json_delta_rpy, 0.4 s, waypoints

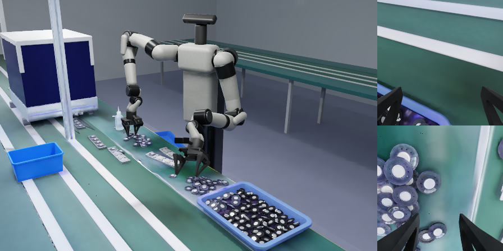R 174 -360 71, 4 -1 -100, 92 -40 4, 45. L 590 282 185, 73 13 -67, -2 -98 -20, 89. Base. Camera 1628 960 825, -79 -51 -34, -54 84 0

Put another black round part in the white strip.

{"right": {"position": {"x": -65.7, "y": -12.1, "z": -11.4}, "rotation": {"roll": 1.0, "pitch": 2.4, "yaw": 0.2}, "grip": 0.52}, "left": {"position": {"x": 0.0, "y": 0.0, "z": -0.1}, "rotation": {"roll": 0.1, "pitch": 0.0, "yaw": 0.0}}}
